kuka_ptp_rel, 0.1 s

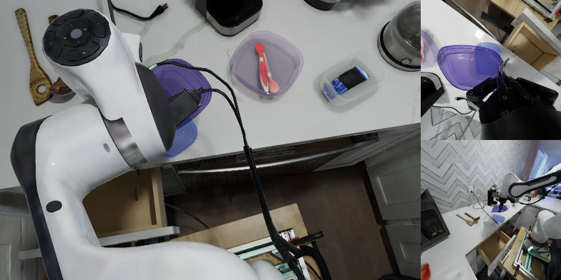R joints 14 -34 -5 -150 -4 124 -16, 389 57 144, 11 1 -99, -45 89 -4, 7. Camera 136 -28 763, 26 -7 -96, -26 -96 0

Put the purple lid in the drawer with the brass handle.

PTP_REL {A1 0.85, A2 1.95, A3 3.09, A4 1.92, A5 1.03, A6 -1.49, A7 4.97}
GRIP(0.0)
